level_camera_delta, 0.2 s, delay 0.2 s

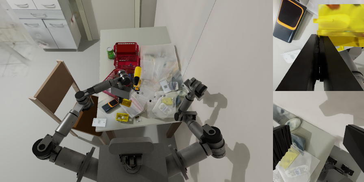R 429 985 582, 39 89 25, 56 -1 -83, 72. L -114 1081 577, -9 99 -14, 94 3 -34, 1. Camera 1242, 1 85 53, 100 -1 0

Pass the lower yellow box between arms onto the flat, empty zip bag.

R393469585516415446500 L500500500500500500499
